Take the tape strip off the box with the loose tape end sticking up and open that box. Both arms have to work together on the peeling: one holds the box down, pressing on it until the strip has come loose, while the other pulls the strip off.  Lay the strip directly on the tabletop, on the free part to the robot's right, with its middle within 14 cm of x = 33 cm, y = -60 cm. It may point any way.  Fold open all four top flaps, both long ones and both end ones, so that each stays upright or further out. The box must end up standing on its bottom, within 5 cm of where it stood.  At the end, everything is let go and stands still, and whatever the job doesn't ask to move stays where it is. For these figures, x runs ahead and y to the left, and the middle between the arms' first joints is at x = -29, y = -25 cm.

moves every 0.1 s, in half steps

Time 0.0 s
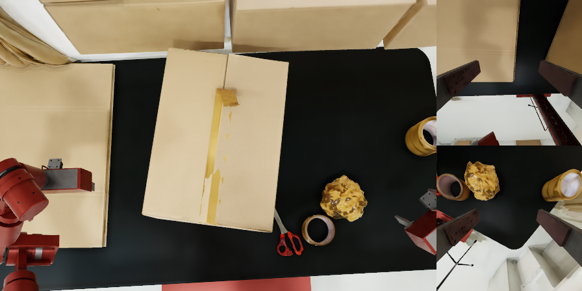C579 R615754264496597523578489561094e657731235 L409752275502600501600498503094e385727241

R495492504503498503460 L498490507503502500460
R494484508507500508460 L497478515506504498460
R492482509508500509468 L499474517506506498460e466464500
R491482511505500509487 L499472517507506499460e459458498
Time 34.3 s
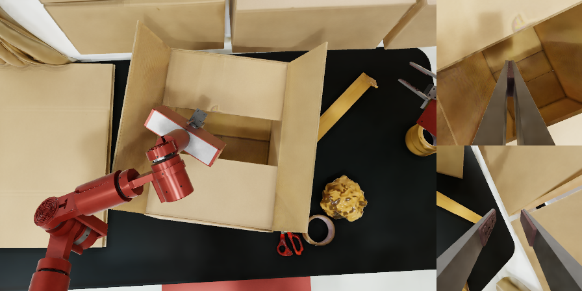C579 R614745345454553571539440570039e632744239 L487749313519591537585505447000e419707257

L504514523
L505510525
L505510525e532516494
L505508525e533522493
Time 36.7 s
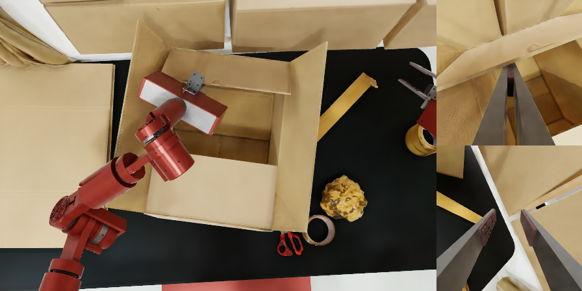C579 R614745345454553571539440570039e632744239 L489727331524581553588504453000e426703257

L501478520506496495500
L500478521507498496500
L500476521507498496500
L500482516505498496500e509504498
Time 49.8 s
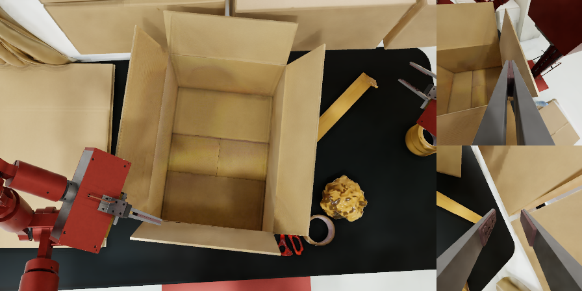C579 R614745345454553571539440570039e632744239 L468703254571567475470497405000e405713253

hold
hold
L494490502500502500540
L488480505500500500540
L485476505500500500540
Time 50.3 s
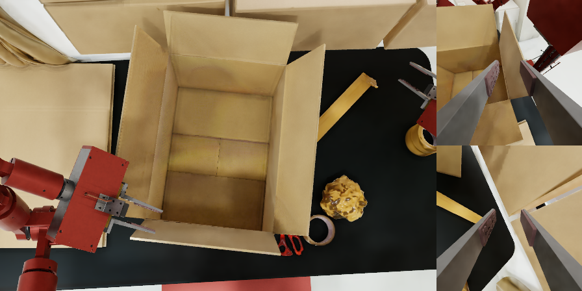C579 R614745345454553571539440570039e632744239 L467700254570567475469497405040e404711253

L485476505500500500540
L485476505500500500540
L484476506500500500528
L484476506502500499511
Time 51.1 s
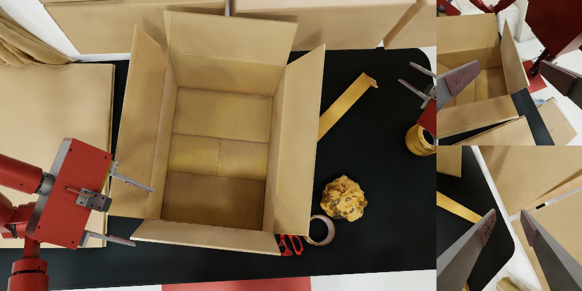C579 R614745345454553571539440570039e632744239 L462693256571566475469497405093e402704254

hold
hold
hold
hold
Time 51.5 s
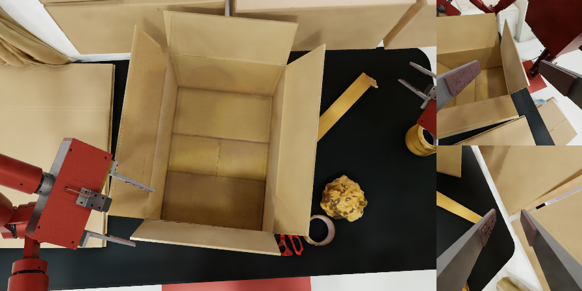C579 R614745345454553571539440570039e632744239 L462693256571566475469497405093e402704254

hold
hold
hold
hold
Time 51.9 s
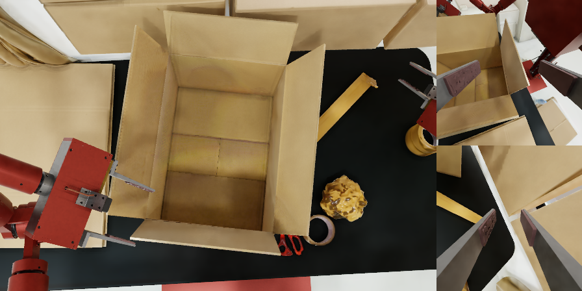C579 R614745345454553571539440570039e632744239 L462693256571566475469497405093e402704254

hold
hold
hold
hold
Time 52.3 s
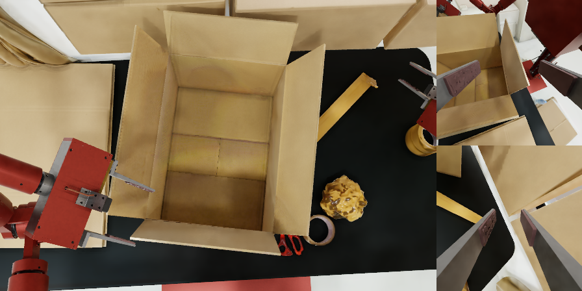C579 R614745345454553571539440570039e632744239 L462693256571566475469497405093e402704254

done
